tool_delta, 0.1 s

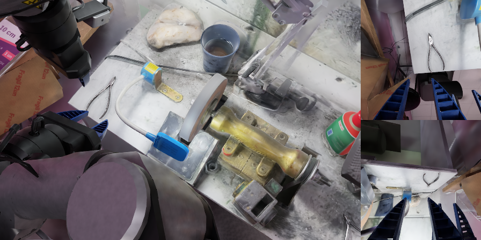R -167 667 273, 28 73 62, -91 0 42, 39. L -214 665 359, 0 100 -6, 80 -4 -60, 40. Camera 750, 0 93 37, 100 0 0

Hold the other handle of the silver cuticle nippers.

R500500500500500500501 L502498499500501500500
